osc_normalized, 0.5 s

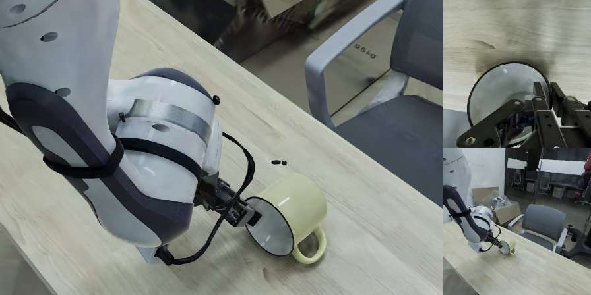R 660 50 39, 55 -29 -78, 21 96 -20, 11. Camera 233 -347 770, 48 51 -72, 73 -69 0

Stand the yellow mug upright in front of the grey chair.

[0.002, -0.001, -0.001, 0.000, 0.000, 0.000, -0.05]
